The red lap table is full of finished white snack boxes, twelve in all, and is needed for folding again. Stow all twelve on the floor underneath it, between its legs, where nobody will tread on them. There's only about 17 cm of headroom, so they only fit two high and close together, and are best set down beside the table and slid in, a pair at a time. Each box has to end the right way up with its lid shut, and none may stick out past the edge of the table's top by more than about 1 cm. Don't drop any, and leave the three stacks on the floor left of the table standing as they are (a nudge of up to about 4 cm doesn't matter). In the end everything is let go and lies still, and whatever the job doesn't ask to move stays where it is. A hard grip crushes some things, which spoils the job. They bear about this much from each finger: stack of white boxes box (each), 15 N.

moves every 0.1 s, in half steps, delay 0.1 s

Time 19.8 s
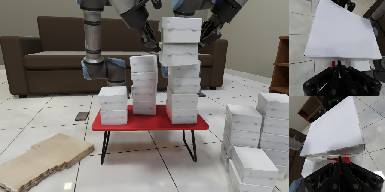C517 R514509416553573543502550414000 L546509416454584529498466594001

R491544482 L482546483
R491544482 L482546483
R490544484 L482546483
R492544485 L484548485
R492546487 L484548485
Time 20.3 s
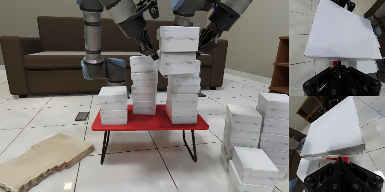C517 R512516413554573543502550414000 L544516413454584529498466594001

R492546487 L484548487
R492546489 L484550487
R492546489 L484550487
R494548489 L486550488
R494548489 L485550490
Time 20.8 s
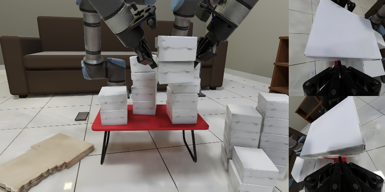C517 R511523411554573543502550414000 L543523411454584529498466594001

R494542489 L485544490
R493542491 L485544492
R493542491 L485544492
R493544491 L485546492
R493546491 L485548492
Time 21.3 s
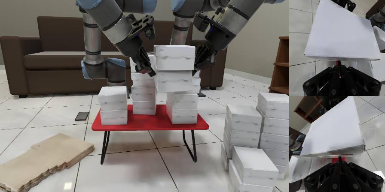C517 R510530410554573543502550414000 L541529410454584529498466594001

R493548491 L485550492
R493548491 L485550492
R493548491 L485550492
R495542493 L487546494
R495542493 L487546494
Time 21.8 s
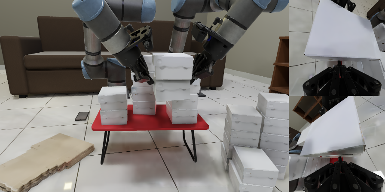C517 R509537408554573543502550414000 L540536408454584529498466594001

R495544493 L487546494
R495544493 L487548494
R495546493 L487550494
R495548493 L487550494
R495548493 L487550494
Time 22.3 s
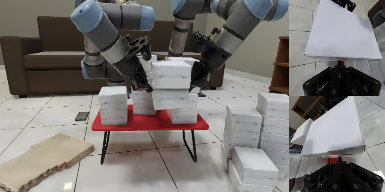C517 R508544408554573543502550414000 L539543407454584529498466594001

R495548493 L486550496
R495542493 L486546496
R495542493 L486546496
R495544495 L486546496
R495546495 L486548496
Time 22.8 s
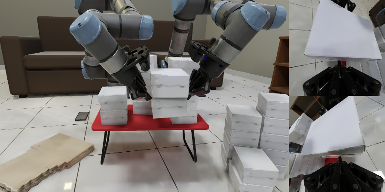C517 R507550407554573543502550414000 L538550406454584529498466594001

R495546495 L486550496
R495548495 L486550496
R495548493 L486550496
R495548493 L486550496
R497542495 L488546498
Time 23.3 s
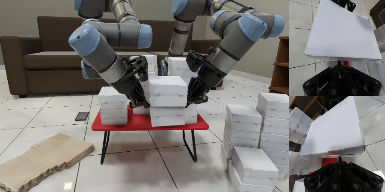C517 R506558406554573543502550414000 L537557406454584529498466594001

R497542495 L488546498
R497544495 L486546498
R495546495 L486548498
R495546495 L486550498
R495548495 L486550498
